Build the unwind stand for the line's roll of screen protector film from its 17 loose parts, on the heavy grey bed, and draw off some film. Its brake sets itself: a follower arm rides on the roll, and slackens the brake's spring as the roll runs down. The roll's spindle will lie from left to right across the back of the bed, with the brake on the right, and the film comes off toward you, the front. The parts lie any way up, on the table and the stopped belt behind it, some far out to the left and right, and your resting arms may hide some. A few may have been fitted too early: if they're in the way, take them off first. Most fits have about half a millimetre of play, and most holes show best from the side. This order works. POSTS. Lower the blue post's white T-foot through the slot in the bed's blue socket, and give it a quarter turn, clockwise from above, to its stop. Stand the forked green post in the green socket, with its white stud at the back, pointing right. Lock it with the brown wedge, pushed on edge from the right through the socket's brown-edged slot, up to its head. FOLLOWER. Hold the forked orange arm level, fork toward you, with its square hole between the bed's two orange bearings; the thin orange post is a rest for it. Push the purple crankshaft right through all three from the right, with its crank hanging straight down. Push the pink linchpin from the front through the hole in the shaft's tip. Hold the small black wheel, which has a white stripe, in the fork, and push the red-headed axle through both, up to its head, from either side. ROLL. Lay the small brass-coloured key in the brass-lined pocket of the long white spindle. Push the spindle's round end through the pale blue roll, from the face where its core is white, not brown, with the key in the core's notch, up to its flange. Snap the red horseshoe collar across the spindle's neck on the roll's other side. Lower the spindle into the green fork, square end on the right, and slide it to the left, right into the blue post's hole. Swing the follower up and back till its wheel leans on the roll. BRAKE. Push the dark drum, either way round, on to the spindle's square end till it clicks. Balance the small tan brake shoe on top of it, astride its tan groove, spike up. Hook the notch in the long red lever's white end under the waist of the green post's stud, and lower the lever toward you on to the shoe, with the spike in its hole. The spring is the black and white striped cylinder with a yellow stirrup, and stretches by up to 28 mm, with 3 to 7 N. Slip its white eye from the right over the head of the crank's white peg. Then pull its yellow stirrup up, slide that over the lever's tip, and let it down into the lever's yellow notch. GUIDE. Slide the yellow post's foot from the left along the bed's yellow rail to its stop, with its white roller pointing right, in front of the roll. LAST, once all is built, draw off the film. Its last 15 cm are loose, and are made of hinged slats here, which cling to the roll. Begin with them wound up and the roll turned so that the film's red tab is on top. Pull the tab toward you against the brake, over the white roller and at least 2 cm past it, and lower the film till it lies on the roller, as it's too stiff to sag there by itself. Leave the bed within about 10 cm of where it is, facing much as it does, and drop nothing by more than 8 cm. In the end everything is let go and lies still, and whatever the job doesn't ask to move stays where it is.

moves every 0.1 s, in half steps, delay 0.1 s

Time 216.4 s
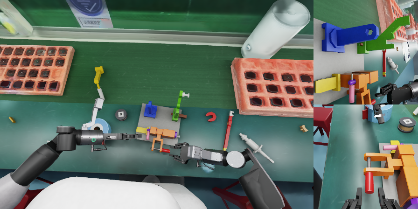C571 R516692265415551513516501599030e597630185 L480678280587549509550414490069e377628210

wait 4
R498502500
R494504502
R492504502
R492504502
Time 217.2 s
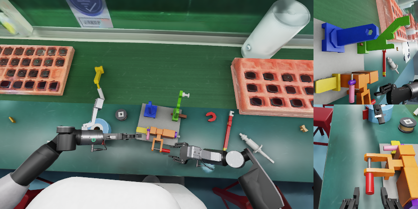C571 R515693265415550513516501599034e597631186 L480678280587549509550414490069e377628210

R492506502
R492506502
R492504502
R492504500
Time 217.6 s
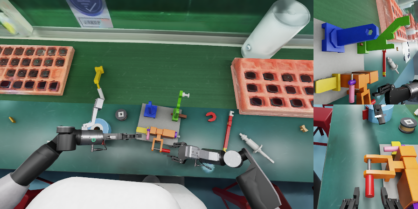C571 R514694266415550513516501599034e596632186 L480678280587549509550414490069e377628210

R492506500
R494506502
R494504502
R492504502
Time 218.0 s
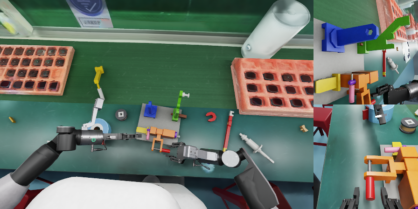C571 R512694266415550513516501599034e595633187 L480678280587549509550414490069e377628210

R492506502
R492506502
R494504502
R492504502500500500489
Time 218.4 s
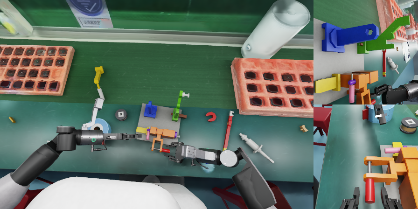C571 R511695266415550513516501599034e595634187 L480678280587549509550414490069e377628210

R492506502500500500489
R492504502500500500493
R496502500
hold
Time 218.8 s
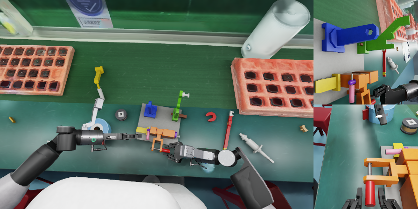C571 R510696266415550513516501599025e594635187 L480678280587549509550414490069e377628210

hold
hold
R500502500500500500475
R500502500498500500475
R500502500498500500486
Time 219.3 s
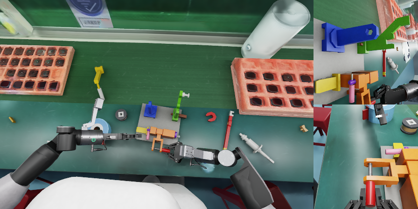C571 R510696266415550513516502599015e594635187 L480678280587549509550414490069e377628210

R500500502500500500486
R500500502500500500486
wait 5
R504500500
R510500497
R514500497
R514500497
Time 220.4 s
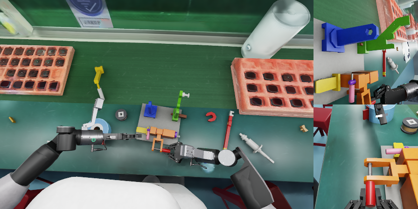C571 R510696266414550512515502599014e594635188 L480678280587549509550414490069e377628210

R518504499
R524506497
R528510496
R532512496
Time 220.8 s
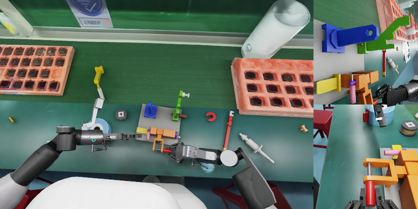C571 R511694266413548513515501599015e595634187 L480678280587549509550414490069e377628210

R534512496498502494490
R500500500500500500490
R500500500
hold
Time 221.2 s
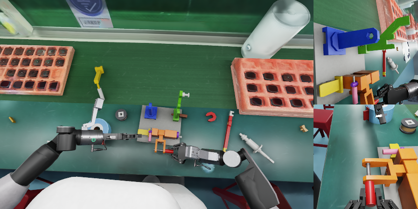C571 R513695265413549512515502599015e596633187 L480678280587549509550414490069e377628210

R504500502
R504500502
hold
R508500500
R512500499
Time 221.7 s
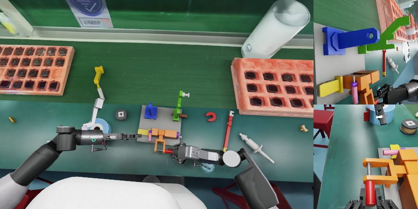C571 R513694265413548512515502599015e596633187 L480678280587549509550414490069e377628210

R516502499
R520506499498496496490
R522508497498492496490
R524510499500494494490
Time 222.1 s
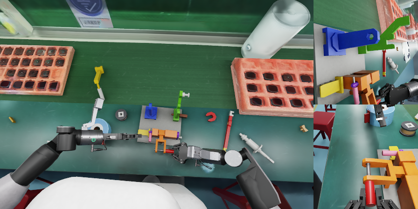C571 R514693265412547511513502599015e596632187 L480678280587549509550414490069e377628210

R526510498
R526510496
R526510498498496496490e519484515
R524512499498494496490e523486523
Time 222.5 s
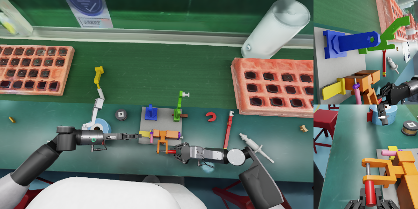C571 R517693265412547509511501599015e598631188 L480678280587549509550414490069e377628210

R524512499498492494490
R522512499498494496490
R520512501
R510502501
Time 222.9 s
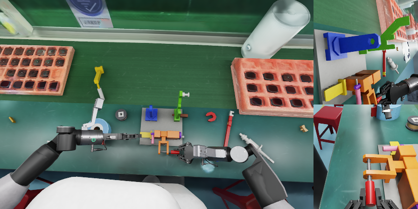C571 R520695264413549504507503600015e601629192 L480678280587549509550414490069e377628210

R508498502e517482509
R510498501e519480509
R512500499
R508500502
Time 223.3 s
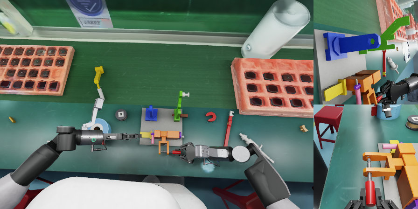C571 R522695264413549504506503600015e603627193 L480678280587549509550414490069e377628210

R508500502
R508500502
R510500501
R510498501e510484503
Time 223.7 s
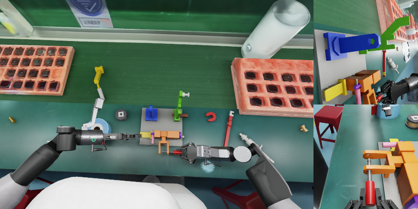C571 R523695264413549504506503600015e603626193 L480678280587549509550414490069e377628210

R508498502e512484505
R504500500
hold
hold
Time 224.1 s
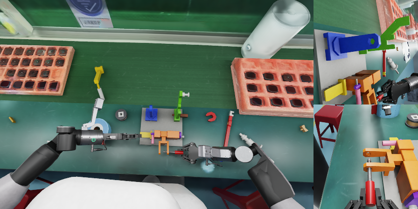C571 R525695264413549504506503600015e605625194 L480678280587549509550414490069e377628209

hold
L497500512504494502500e504504494
L485502547516482507500e517516475
L459502589529466514500e533530452
L421498617537448522500e548536429
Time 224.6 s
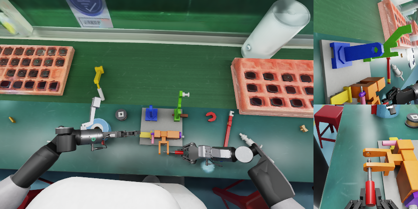C571 R525695264413549504506503600015e605625194 L477679287583552520555417488069e379630206

L373492624540436530500e559530412
L332486606536430534500e564522406
L310484576530430534500e563510410
L326484541522442529500e554500425
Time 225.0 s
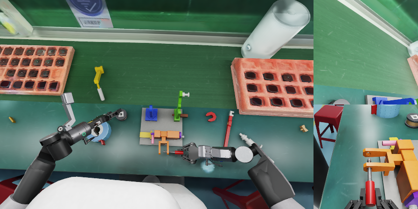C571 R525695264413549504506503600014e605625194 L449678310550556566577436496069e389635191

L383488513511464519500e535498452
L448494501504484508500e517498479
L488496501
hold
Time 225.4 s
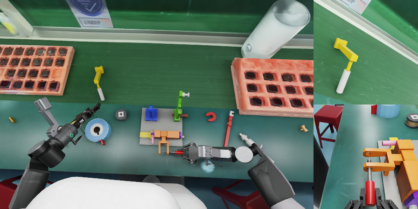C571 R525695264413549504506503600014e605625194 L429677314528555578583445509069e396635182

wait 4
L492502500502498502500e504500496
L468512496502492506500e511498485
L435530486505482512500e522492469
L406544472507476520500e535486454
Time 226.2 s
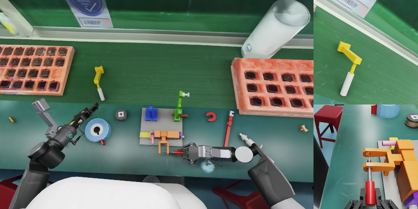C571 R525695264413549504506502600014e605625194 L425677314523554581584448511069e398634179

L393554450506476526500e545480443
L386558431504476532500e550474439
L386558413502480536500e554466439
L399554396498486538500e558460438
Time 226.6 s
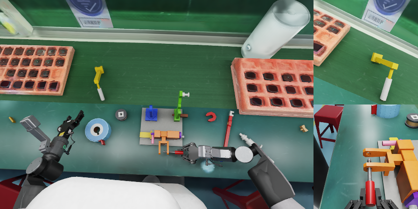C571 R525695264413549504506502600014e605625194 L403686305498550586591465522069e406630169

L415550387494492540500e557456444
L437542390492498537500e553456453
L458536400490502531500e546460461
L471526420491504523500e536468472
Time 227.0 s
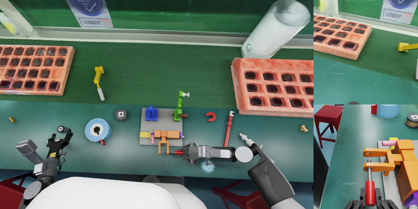C571 R525695264413549504506502600014e605625194 L388693285482549585596492525069e417623159

L485518447493504512500e521478483
L492510474496500504500e510490493
L498504492
hold
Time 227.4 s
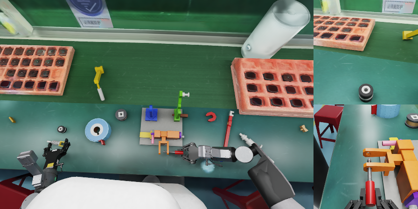C571 R525695264413549504506502600014e605625194 L385696276479550584597501524069e420620156

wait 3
L497512514500502500500e483512511
L487532549500506500500e450536535
L484532563500506500500e441542544
L490516541e466526528
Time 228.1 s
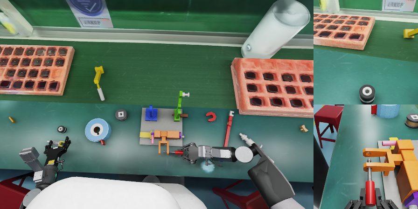C571 R525695264413549504506502600014e605625194 L383700281480550584597501522069e417622159

L499504512
hold
hold
hold
L500502504500500500484
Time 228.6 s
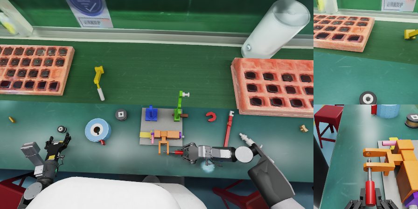C571 R525695264413549504506502600014e605625194 L383701284481550585598501522069e413625162

L500504506500500500484
L500506508500502500490
L498506508
L499504510
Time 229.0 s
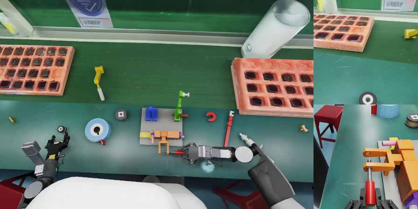C571 R525695264413549504506503600014e605625194 L382702285481550585598501521054e412626163

L501504510
L501504510
L498506508
L498504508
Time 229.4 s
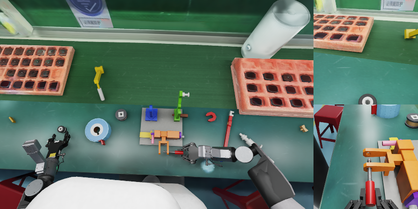C571 R525695264413549504506503600014e605625194 L382703287482550585598501521054e412627164

L498504508
L499504510
L499506510
L498504508
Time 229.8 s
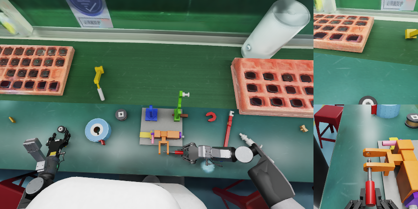C571 R525695264413549504506503600014e605625194 L382704288482550585598501521054e411629165

L498504508
L498504508
L499506510
L498506508
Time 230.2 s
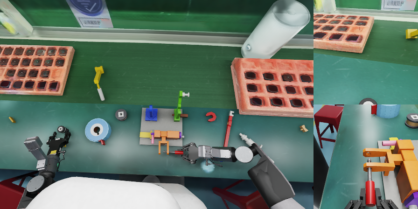C571 R525695264413549504506503600014e605625194 L382705290482550585598501521054e411630166

L498504508
L498504508
L500504508
L500504508502500500488
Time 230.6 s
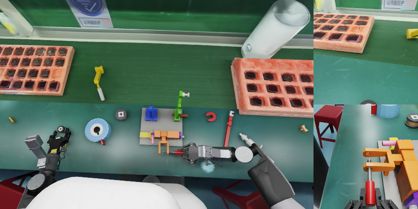C571 R525695264413549504506503600014e605625194 L381705291482550585598501521054e410631167

L498504508502500498488
L498504508500500500493
L500502506
hold
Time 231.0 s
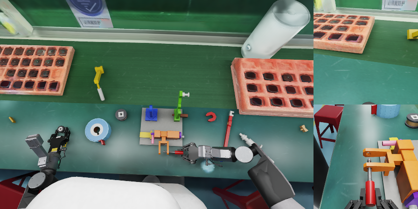C571 R525695264413549504506503600014e605625194 L381706292482550585598500521043e410632168

hold
hold
hold
L500500500500500500475
L498500500500500500475
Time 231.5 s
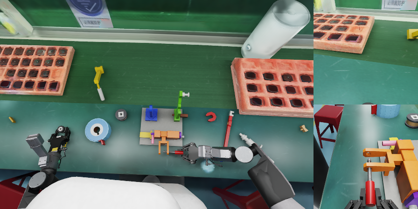C571 R525695264413549504506503600014e605625194 L381706293482550585598500521039e410633169

L498500500500500500483
L500498502500500500485
L500498500500500500485
L500500500500500500485
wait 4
L500460500
L500420500
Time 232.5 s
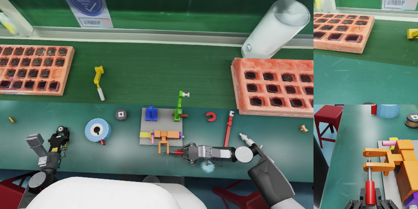C571 R525695264413549504506503600014e605625194 L381705293482550585598500521033e410632168

L498434502
L498476500
hold
hold
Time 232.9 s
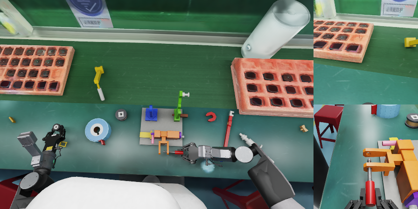C571 R525695264413549504506503600014e605625194 L381696293482550585598500521033e410628166

hold
L502498502502502500490e498500500
L511492515504504502490e498506506
L526486536508508504490e499518514
L546474557514512505490e499528522
L563462576518516505490e500536530
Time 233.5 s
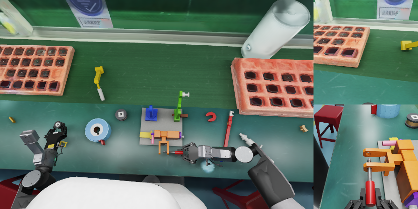C571 R525695264413549504506503600014e605625194 L385694297484546587599502517033e409630167

L578450589522520507490e498542540
L595430604529524510490e499548548
L611414611535528514490e500552558
L627396612539530516490e498554568
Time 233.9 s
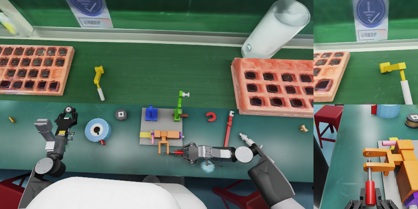C571 R525695264413549504506503600014e605625194 L401683315495530595600507503033e409639175

L641378610543534517490e499554578
L655358603547536519490e499552588
L666342590553538523490e498548598
L681328569558540527490e498542606
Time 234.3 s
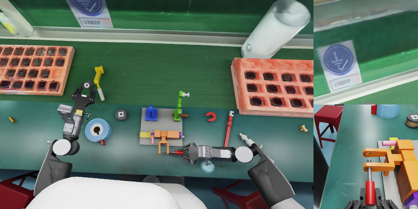C571 R525695264413549504506503600014e605625194 L429658336516501599596524484033e409649191

L689318545560540528490e499534612
L695312516564540532490e499526620
L702316486568542536490e500514626
L702328456571542540490e500504630
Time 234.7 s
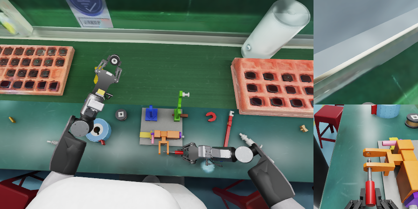C571 R525695264413549504506503600014e605625194 L468623342546468583581554476033e409655213

L696348430575540542490e498490632
L689372404577538543490e498478632
L677404387577536547490e498466628
L663436376577534551490e500454624
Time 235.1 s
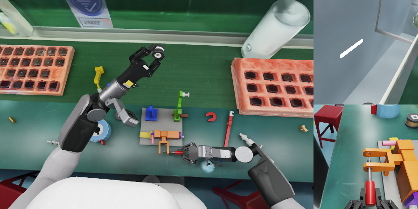C571 R525695264413549504506503600014e605625194 L506596326577454544553584494033e408652238

L645472377579532553490e499442618
L623506382580530555490e499432612
L602536398578524557490e496422602
L579560419578520557490e496416592
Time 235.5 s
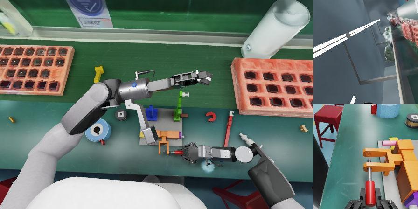C571 R525695264413549504506503600014e605625194 L534594302597476505521591537033e408641260

L554578441576518556490e497410582
L532588470574514556490e496408570
L512590497572510556490e498406560
L495584522567506552490e497406550
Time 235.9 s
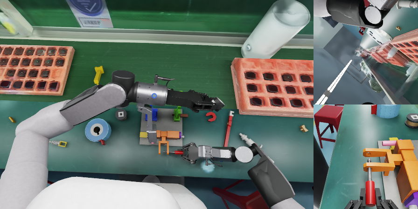C571 R525695264413549504506503600014e605625194 L544611293598518492495562578033e407624275

L481576543565504550490e496406540
L467566558561502548490e496410532
L460550569555498543490e495416524
L456538573550496539490e495424516
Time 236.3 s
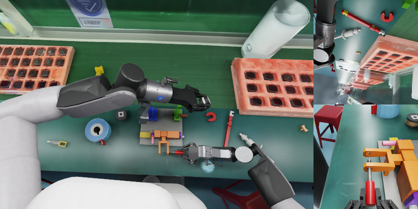C571 R525695264413549504506503600014e605625194 L539626302586551506483518597033e407607283

L454526573546496535490e497432510
L456512569540496530490e496440506
L460504563534496524490e496448504
L465500550525496520490e498458502
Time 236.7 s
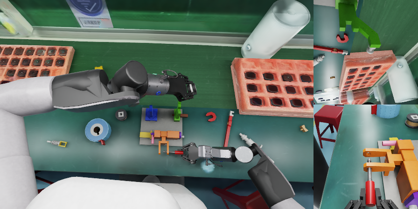C571 R525695264413549504506503600014e605625194 L531630316572564526480483596033e406594285

L472498536519496515490e500470500
L483498523511498509490e500482500
L493500508504498504490e500492500
hold
